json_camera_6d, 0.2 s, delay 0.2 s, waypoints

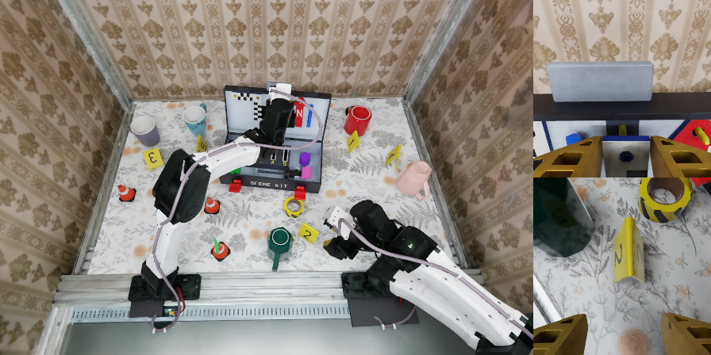R 183 167 826, -49 12 86, 58 -69 43, 45. L 46 -237 928, 14 -71 69, 99 11 -9, 27. Camera 901, -1 -51 -86
{"right": {"position": [0.183, 0.167, 0.826], "rotation": [-0.647, -0.714, -0.268, 0.583, -0.689, 0.430], "gripper": 0.045}, "left": {"position": [0.046, -0.237, 0.928], "rotation": [0.009, -0.697, -0.717, 0.990, 0.107, -0.091], "gripper": 0.027}}

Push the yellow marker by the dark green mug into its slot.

{"right": {"position": [0.177, 0.151, 0.823], "rotation": [-0.624, -0.707, -0.333, 0.588, -0.705, 0.397], "gripper": 0.046}, "left": {"position": [0.044, -0.233, 0.933], "rotation": [0.024, -0.705, -0.709, 0.990, 0.115, -0.081], "gripper": 0.017}}
